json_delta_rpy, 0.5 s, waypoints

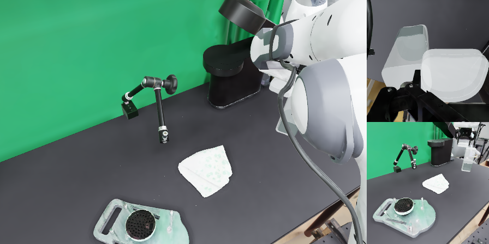R 584 -331 224, 12 -19 -97, 88 48 2, 78. Camera 79 272 871, 59 -27 -76, -42 -91 0

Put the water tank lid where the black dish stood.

{"arm": {"position": {"x": 1.7, "y": 41.4, "z": -56.7}, "rotation": {"roll": -1.2, "pitch": 0.5, "yaw": -13.6}, "grip": 0.45}}
